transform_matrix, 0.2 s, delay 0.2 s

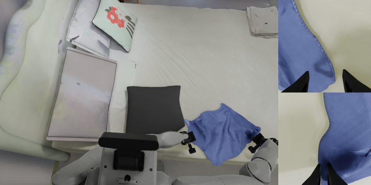R 377 -868 18, 36 2 -93, 66 70 27, 10. L 339 -390 23, 17 -41 -90, -33 83 -45, 50. Camera 53 -29 1434, 41 3 -91, 8 -100 1
right matrix: -0.658 0.663 0.358 0.377 0.715 0.698 0.023 -0.868 -0.235 0.271 -0.934 0.018; gripper: 0.010
left matrix: -0.927 -0.334 0.170 0.339 -0.375 0.831 -0.412 -0.390 -0.004 -0.446 -0.895 0.023; gripper: 0.050

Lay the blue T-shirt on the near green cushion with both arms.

right matrix: -0.661 0.661 0.354 0.376 0.714 0.700 0.026 -0.867 -0.230 0.270 -0.935 0.016; gripper: 0.000
left matrix: -0.928 -0.331 0.169 0.337 -0.372 0.832 -0.412 -0.390 -0.004 -0.445 -0.896 0.020; gripper: 0.033
